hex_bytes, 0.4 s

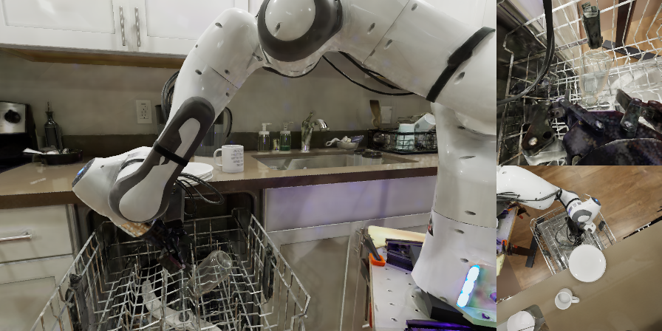R -157 384 628, 51 77 39, 18 34 -92, 83. Camera 224, 0 21 98, 100 0 0

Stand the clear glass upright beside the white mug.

7917FA8397927E4849000
